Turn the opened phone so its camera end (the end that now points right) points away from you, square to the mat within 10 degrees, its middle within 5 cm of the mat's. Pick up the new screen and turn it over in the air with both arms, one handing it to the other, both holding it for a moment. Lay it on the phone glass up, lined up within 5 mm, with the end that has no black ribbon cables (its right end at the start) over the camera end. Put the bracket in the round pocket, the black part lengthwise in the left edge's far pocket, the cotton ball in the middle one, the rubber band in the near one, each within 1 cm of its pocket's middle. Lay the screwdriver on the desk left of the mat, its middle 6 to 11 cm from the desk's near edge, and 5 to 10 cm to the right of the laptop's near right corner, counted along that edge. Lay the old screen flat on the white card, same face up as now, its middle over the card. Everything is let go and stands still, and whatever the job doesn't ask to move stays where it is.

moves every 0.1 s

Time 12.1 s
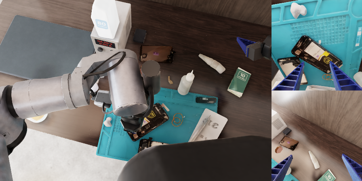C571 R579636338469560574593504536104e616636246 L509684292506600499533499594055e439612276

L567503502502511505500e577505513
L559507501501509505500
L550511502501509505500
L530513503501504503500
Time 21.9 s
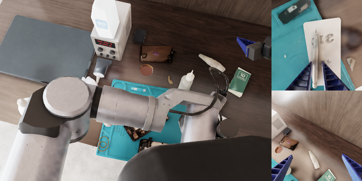C571 R579636338469560574593504536104e616636246 L552693282527595514579486440023e471611279

hold
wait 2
L500500500500500500494
L500500500500500500494
L500500500500500500489
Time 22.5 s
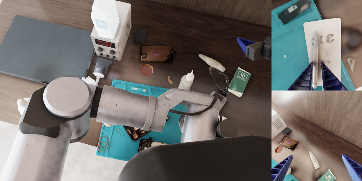C571 R579636338469560574593504536104e616636246 L552693283527595514579486440016e471611279

L500500500500500500490
L500500500500500500492
L500500500500500500494
L500500500500500500495
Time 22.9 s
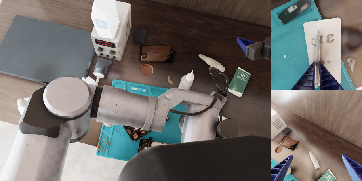C571 R579636338469560574593504536104e616636246 L552693283527595514579486440010e470610279

L495493501500500500495
L491485501500500500504
L473476505501495500500
L457472507500491499500
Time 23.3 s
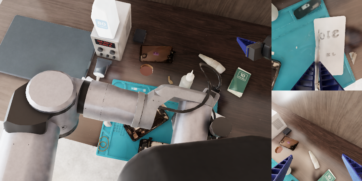C571 R579636338469560574593504536104e616636246 L543686284526595515582486445010e462607281

L444480509500491499500
L438489508500490500500
L434497507500489500500
L435500507500489500500e437505482
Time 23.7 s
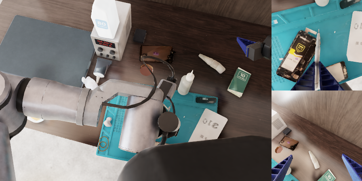C571 R579636338469560574593504536104e616636246 L517682288524595519590486458010e438603278

L435501507500489500500e438506476
L436501508500489499500
L436502508500489499500
L435503508500489500500
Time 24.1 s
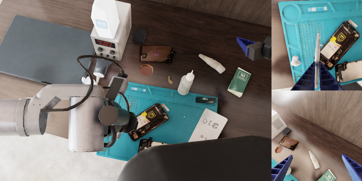C571 R579636338469560574593504536104e616636246 L489683291521595523595486474010e414602266

L441509508500490500500
L446515507500490500500e467500464
L460521504499492500500e479508473
L472524503499494500500
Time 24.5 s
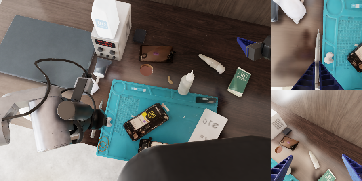C571 R579636338469560574593504536104e616636246 L470690293518595525598485486010e402601253

L484518503500497500500
L489513500
L496506500
L497502500
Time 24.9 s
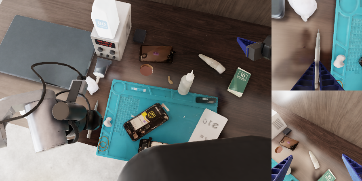C571 R579636338469560574593504536104e616636246 L467694294518595525598485487010e401603251

hold
hold
L499500500500500501540
L499500500500500501540
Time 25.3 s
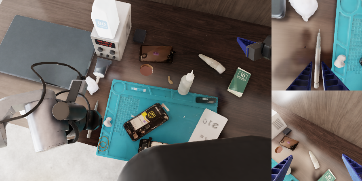C571 R579636338469560574593504536104e616636246 L467694294517595525598486488031e401602251

L503493498500500500540
L506486496500499500534
L516480492498488500521
L524479488495477500509
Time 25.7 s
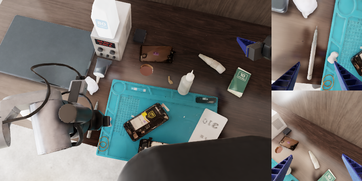C571 R579636338469560574593504536104e616636246 L471689291513596524599486503074e403603254

L535483483494475500500
L537489481493473500500
L538494479493473500500
L537496480493473501500e543526524
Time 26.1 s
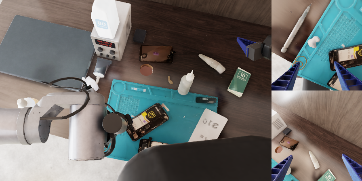C571 R579636338469560574593504536104e616636246 L486685282504598517589489545074e417610266

L538498480493472500500e545523521
L538500480493471500500
L537500480493472501500
L537501480492472500500
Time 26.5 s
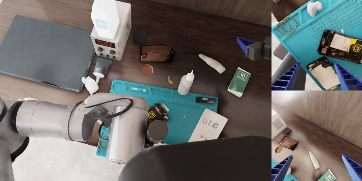C571 R579636338469560574593504536104e616636246 L502685274499600506561496579074e436619273

L537502480493472500500e539501511
L536503479493471501500e537497510
L531506483494476501500
L528509485494479500500
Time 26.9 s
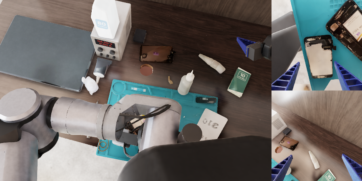C571 R579636338469560574593504536104e616636246 L516687266498600496525505597074e450620276

L519511489496488500500e518498503
L513511492e513490505
L504506498
hold
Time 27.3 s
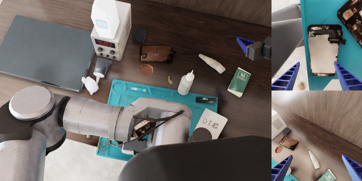C571 R579636338469560574593504536104e616636246 L521690263499600493518507598074e455619277

hold
hold
L500503501501501501500
L501507501
L501507501
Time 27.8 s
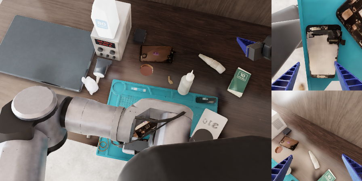C571 R579636338469560574593504536104e616636246 L521692264498600494519506598074e455619277

L500505500e501494503
L500504500e501492503
L499504502
L500503502
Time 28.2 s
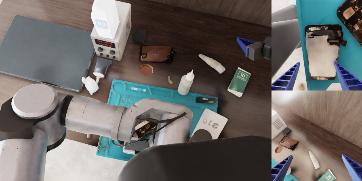C571 R579636338469560574593504536104e616636246 L522693264498600494519506598074e456618278

L500502503
L500501505
L500501507
L500499506
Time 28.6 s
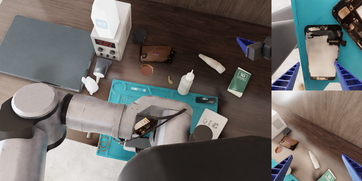C571 R579636338469560574593504536104e616636246 L522693265499600494519506598074e456618278

L500497503
L500498504502500500500
L501499507505501499500
L501501506505501499500e500494502
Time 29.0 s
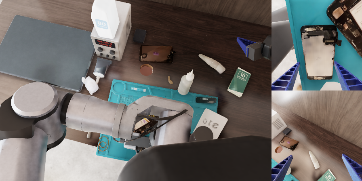C571 R579636338469560574593504536104e616636246 L522693267499600498520502598074e456617278

L500502503504500499500e500495502
L500501502
hold
hold
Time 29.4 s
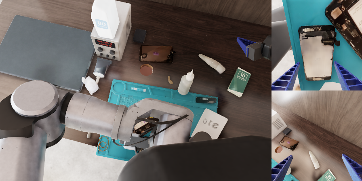C571 R579636338469560574593504536104e616636246 L522693268500600501519500598074e456616279

hold
L503501500
L505502500
L506502500499499500500
L503502501
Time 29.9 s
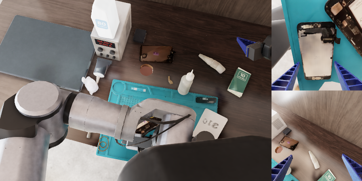C571 R579636338469560574593504536104e616636246 L524694268499600500519500598074e457616279

L501502500
L501502500
L500503500
L500503499
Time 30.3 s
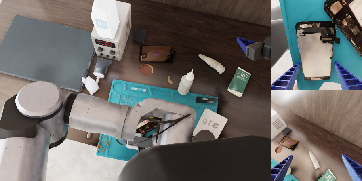C571 R579636338469560574593504536104e616636246 L524695268500600500519500598075e458616278

L500503499
L500500500
hold
L500499500
L500498500
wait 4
L500500500500500500495
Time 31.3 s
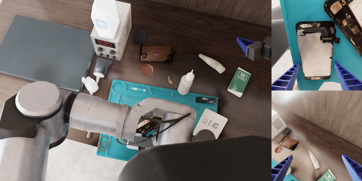C571 R579636338469560574593504536104e616636246 L524694268500600500519500598074e458616278

L500500500500500500495
L500500500500500500493
L500500500500500500493
L500500500500500500493
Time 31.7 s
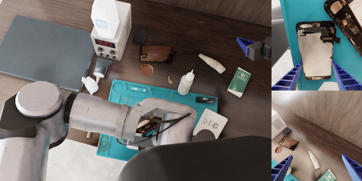C571 R579636338469560574593504536104e616636246 L524694268500600500519500598066e458616278

L500500500500500500493
L500500500500500500495
R500500500500500500480 L501492500500500500495
R500500500500500500480 L502483500500500500506
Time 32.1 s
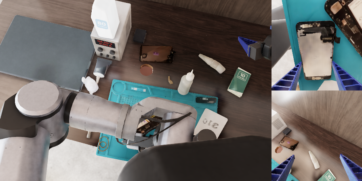C571 R579636338469560574593504536091e616635246 L524692268499600499519501598065e456615279

R493504496500501500488 L500469505497496492500
R487509492e503500492 L497459509494492485500
R473520489491510503500e502494508 L489459512491488479500
R465528489484520504500 L483462512488486475500
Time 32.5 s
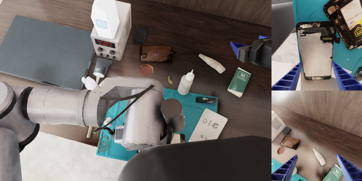C571 R572642335477566572597511521084e615634248 L521676272524597490507508599065e437613275

R450529484483520504500 L475466514488485474500
R443530480482521505500e472490553 L472468515488485474500e427511451
R445529470482520505500e488467551 L469471514487484474500e438511444
R453528461483520503500 L469472516488483475500
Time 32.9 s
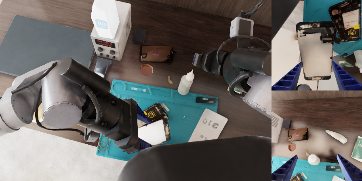C571 R551654325491581557597521486084e607628268 L510662277562577483493526596065e409616255

R456531455482522503500e487448548 L467473518488483475500
R455534453480524503500e471459546 L466473518487484475500
R452536456479526504500e455478540 L465474519487483475500
R449536462479527504500e447499528 L466473519487483475500
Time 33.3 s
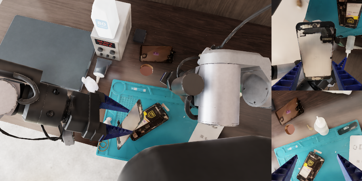C571 R532668306501594533583518446084e595617282 L497649283589544489488547587065e398618235

R451536468480524504500 L465474518487484476500
R454538470480525505500 L464474518487485476500
R461537473481523505500 L468477516488486478500
R466535476483520504500e479510499 L472480514490487480500
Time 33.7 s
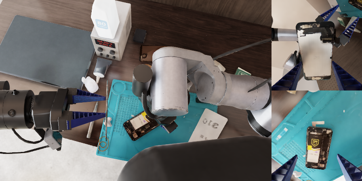C571 R513683294500600505558504419084e579625284 L483637289599510504491565576065e397624223

R478525484491511502500e489498504 L481487509493491486500
R488515493 L488494506495495492500
R494507497 L495496503498498496500
R498502499e499496502 L498499501
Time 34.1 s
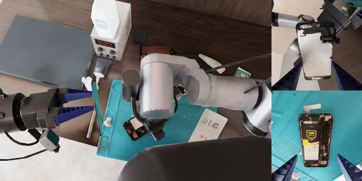C571 R508688290499600500553500415084e575625285 L479634291600500510493570571065e398626219

Re501495502
hold
hold
hold
R500502501
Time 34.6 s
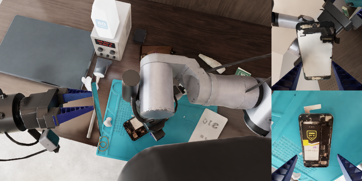C571 R508688291500600500553500415084e576624285 L479634291600500510493570571065e398626219

R500504502500502500500
R501506502
R501505500e503487506
R501505500e503484508
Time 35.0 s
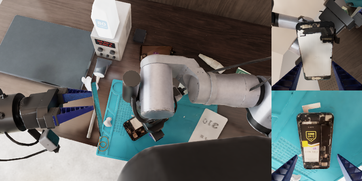C571 R508690291499600500552500414084e576622286 L479634291600500510493570571065e398626219

R502504503
R501506501500501499500
R501504501
R500504500e501494503
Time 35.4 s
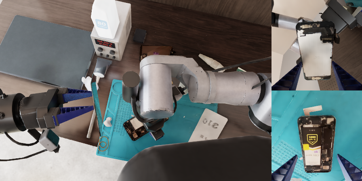C571 R509692291500600500551500414084e576620287 L479634291600500510493570571065e398627219

R500506499e501493503
R501506501
R501504500
R500503500
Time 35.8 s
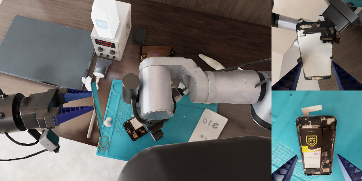C571 R509693291500600500551500414084e576619288 L479634291600500510493570571065e398627219

R500504500
R500504500
R500504499
R500505499
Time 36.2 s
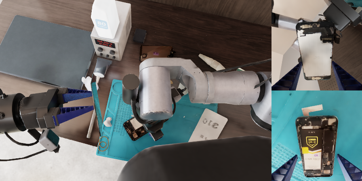C571 R509694291500600500551500414084e576619287 L479634291600500510493570571065e398627219

R501505499
R500500500
hold
R500499500
R501499500
hold
R500499500500500500494
R500500500500500500494
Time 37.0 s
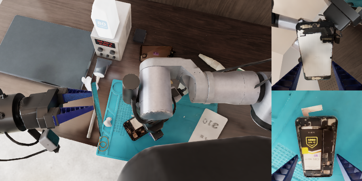C571 R509694291500600500551500414080e576619287 L479634291600500510493570571065e398627219

R500500500500500500488
R500500500500500500488
R500500500500500500488
R500500500500500500488
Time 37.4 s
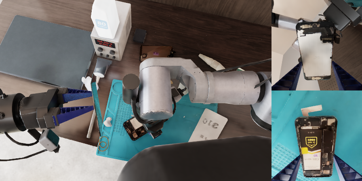C571 R509694291500600500551500414067e576619287 L479634291600500510493570571065e398627219

R500500500500500500488
R500500500500500500494
R500496499500499500494
R501491498500498500494
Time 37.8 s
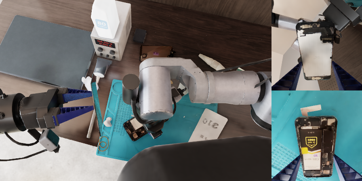C571 R509693291500600500552500414067e577619288 L479634291600500510493570571065e398627219

R504488496501489500504
R506487493501480500500
R508491488500476500500
R511495485500475500500
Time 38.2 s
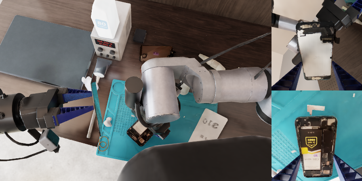C571 R512689287500600500574500433067e579616289 L479634291600500510493570571065e398627219

R512499484500474500500
R512501484500474500500
R510504485500476500500e505493501
R508507487500478500500e503495501
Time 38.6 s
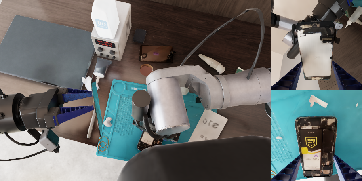C571 R516690281500600500593500464067e582614289 L479634291600500510493570571065e398627219

R506509492500483499500
R504510495500488499500
R502509497500494500500
R502508498
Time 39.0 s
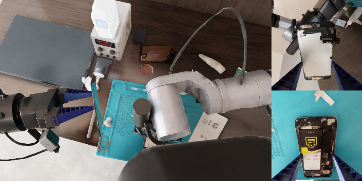C571 R518693279500600501598500478067e582614289 L479634291600500510493570571065e398627219

R501505499
R501503499
hold
hold
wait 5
